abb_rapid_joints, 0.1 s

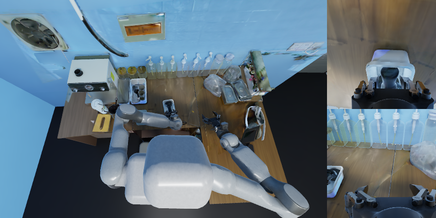R joints 35 -21 -101 128 71 -8 10, 416 -340 213, 79 21 -58, 25 -97 0, 89. L joints -8 -84 84 -87 55 25 75, 489 -57 64, 60 8 -80, -19 98 -5, 48. Camera 44 -6 1276, 35 1 -94, 1 -100 0
T_ROB_R: MoveAbsJ [34.6,-21.1,-101.3,128.3,70.6,-8.4,10.0], vmax, fine, tool0;
T_ROB_R: g_MoveTo 89.4;
T_ROB_L: MoveAbsJ [-8.1,-84.2,84.4,-87.2,55.5,24.6,74.5], vmax, fine, tool0;
T_ROB_L: g_MoveTo 48.0;

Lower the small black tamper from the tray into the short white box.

T_ROB_L: MoveAbsJ [-5.4,-84.2,83.5,-84.6,57.0,23.7,73.3], vmax, fine, tool0;
T_ROB_L: g_MoveTo 3.2;
